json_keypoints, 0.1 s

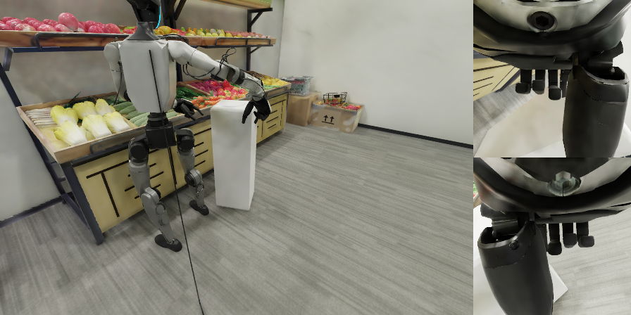R 133 -434 334, 7 50 -86, 77 -57 -28, 96, tips -28 55 190, -27 168 196, -32 92 126, -46 99 117, -68 102 119. L 249 -112 317, -20 -94 -27, -98 20 2, 99, tips -66 -52 183, -69 -167 190, -57 -90 120, -69 -97 107, -91 -102 104. Camera -945 -453 694, 87 8 -48, 9 -100 0
{"right": {"points": [124.4, -494.8, 437.8, 87.8, -401.0, 350.4, 177.3, -467.6, 318.5], "thumb": [-28.0, 55.3, 190.0], "index": [-27.5, 167.8, 196.5], "middle": [-31.7, 92.1, 126.3], "ring": [-45.8, 98.6, 117.2], "little": [-68.1, 101.9, 118.8]}, "left": {"points": [272.7, 1.1, 349.9, 190.5, -99.9, 318.6, 307.0, -123.8, 315.9], "thumb": [-65.5, -52.2, 183.4], "index": [-68.5, -167.1, 189.5], "middle": [-57.0, -90.2, 120.3], "ring": [-69.5, -97.0, 106.5], "little": [-90.9, -102.3, 103.7]}}

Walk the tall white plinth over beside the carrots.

{"right": {"points": [129.8, -498.2, 448.8, 96.7, -406.1, 358.3, 186.6, -474.1, 330.6]}, "left": {"points": [273.7, -2.8, 353.2, 191.4, -103.8, 322.1, 307.9, -128.0, 320.3]}}
